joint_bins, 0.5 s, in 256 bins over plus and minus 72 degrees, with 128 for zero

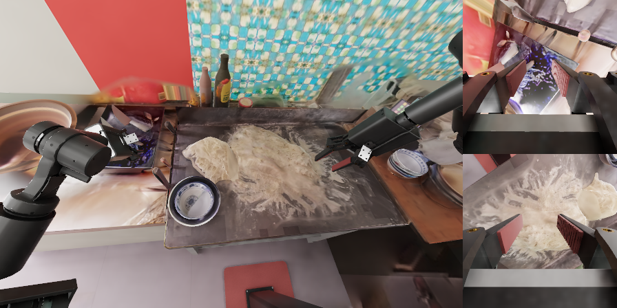R joints -10 67 63 -89 73 118 -74, 418 -54 250, 11 20 -97, 48 84 23, 59. L joints 74 49 -102 -103 -43 85 37, 582 600 140, 57 -1 -82, -75 -43 -51, 45. Camera 163 332 691, 55 -14 -82, -10 -99 10

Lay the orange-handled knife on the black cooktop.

128 128 128 128 128 128 128 180 119 142 118 119 127 151 49 136
